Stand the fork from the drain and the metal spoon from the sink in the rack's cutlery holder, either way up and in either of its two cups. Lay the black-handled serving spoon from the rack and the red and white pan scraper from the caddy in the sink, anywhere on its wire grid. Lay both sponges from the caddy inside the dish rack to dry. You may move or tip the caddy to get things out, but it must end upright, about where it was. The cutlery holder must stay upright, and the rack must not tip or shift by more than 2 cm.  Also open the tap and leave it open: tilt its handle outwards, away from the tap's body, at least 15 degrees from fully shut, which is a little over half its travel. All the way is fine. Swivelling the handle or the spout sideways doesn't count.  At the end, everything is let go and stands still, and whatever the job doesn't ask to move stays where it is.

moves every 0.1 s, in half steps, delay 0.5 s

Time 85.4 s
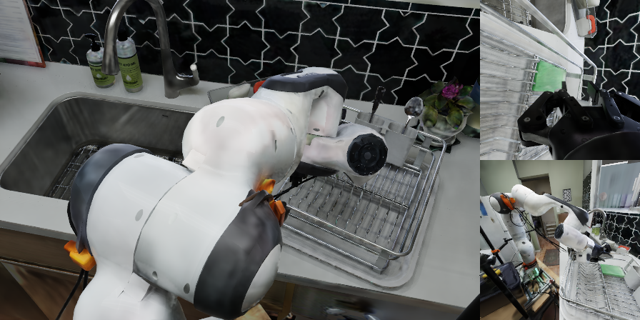C547 R550672438498565576509424565045e486584309

R445516572476484480505
R442524575474484481500
R442532575473484479500
R442536577473484479500
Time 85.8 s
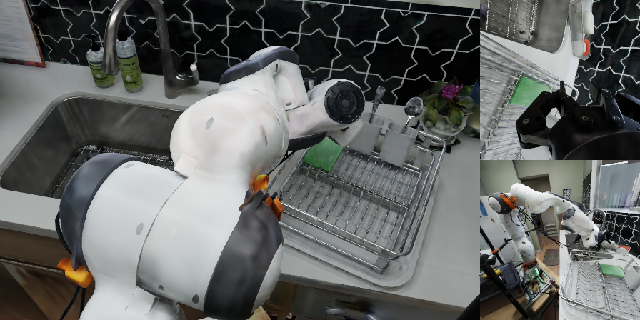C547 R537664448496570571491429569053e484584309

R465534556478492484500
R465536556478492484500
R463540557478490484500
R452540565476488482500
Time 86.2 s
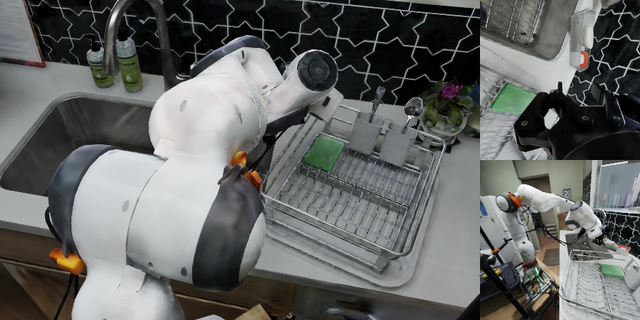C547 R527664458495575566476435572058e480585315

R466536552479492486500
R465540556478494484500
R461544559478492482500
R456544562478490480500
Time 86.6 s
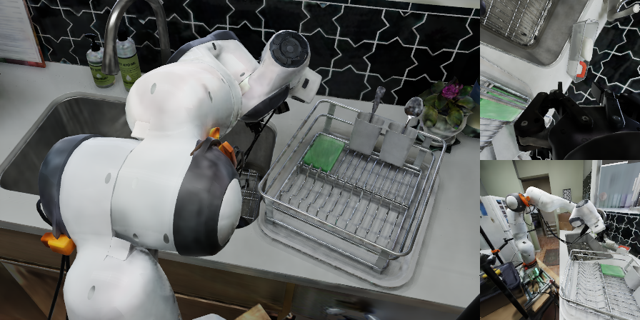C547 R518666466497579562465441573058e474587323

R466542552480494484500
R471542549481496486500
R480542541481496486500
R483538536481498488500
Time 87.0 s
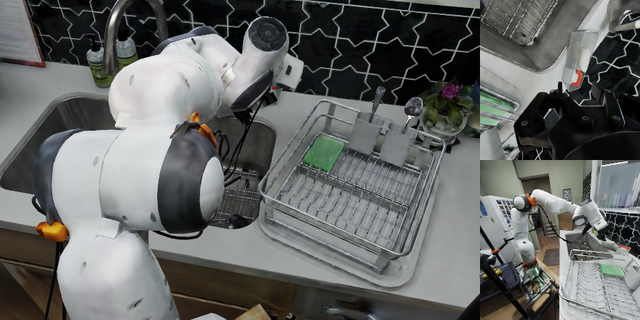C547 R510669473498582558455448573058e469590330

R486536533483498489500
R491534528484500491500
R495534524484502491500
R498534519484502493500
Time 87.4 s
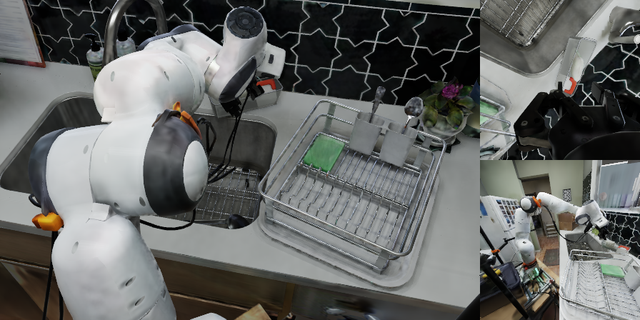C547 R503671480501584554446455571058e465593336

R497534517484502493500
R497534517486504493500
R499534516486504493500
R502534512487504495500
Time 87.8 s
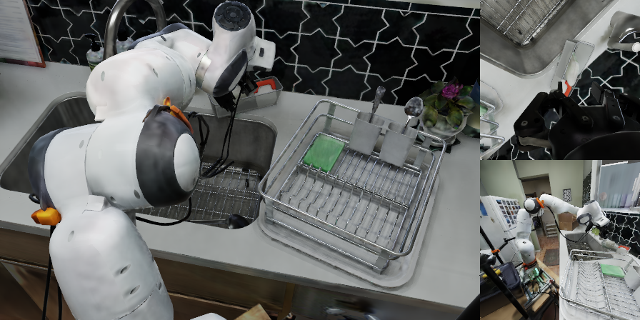C547 R499672484502585552442459570058e462596339

R506532507487506497500
R509530504487506498500
R511530502487506498500
R511528502487506498500
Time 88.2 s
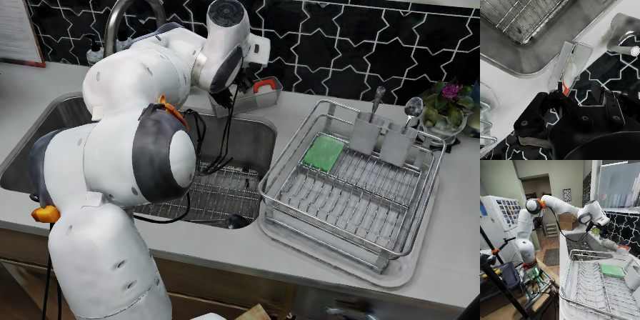C547 R497673486504586552439461569058e461597341

R511530502487506498500
R511526504489506498500
R509518504494506499500
R505510503
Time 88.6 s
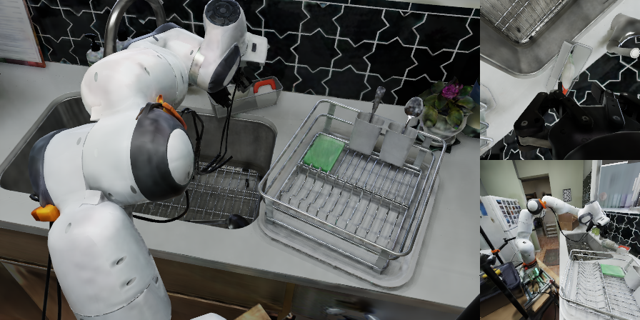C547 R497673487504586551439462569058e460598343

hold
R498496498
R497494496
R497496496
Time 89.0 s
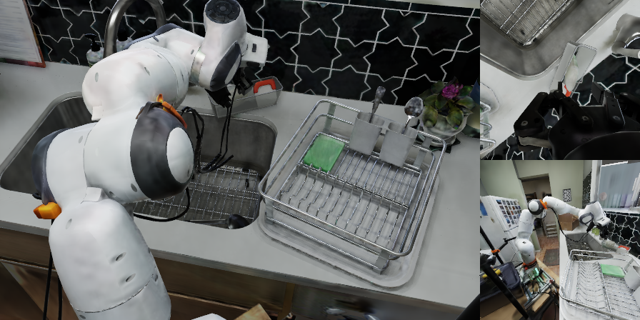C547 R498677487506588547440466572058e460599344

R499498496
R499498494
R499498494
R497498495
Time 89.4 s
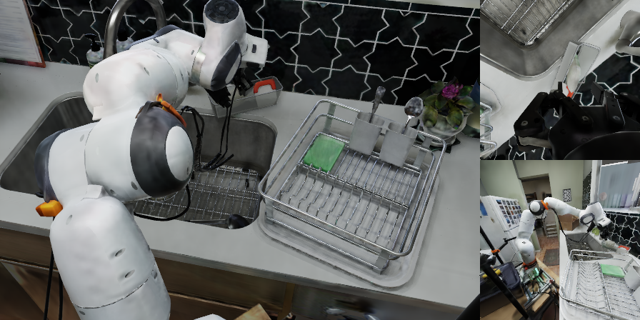C547 R498677488507588546441466573058e460600346

R497498495
R497498495
R497498495
R497500495
R497502495
R497504496
R499504496
hold
